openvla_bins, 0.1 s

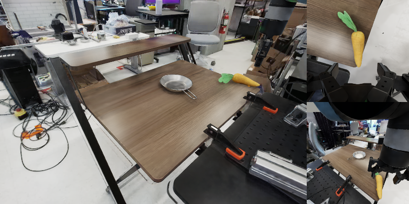R 429 -168 660, -4 82 57, 49 -48 73, 75. Camera 339, 4 -82 -58

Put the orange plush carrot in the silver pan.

127 129 129 128 128 128 225
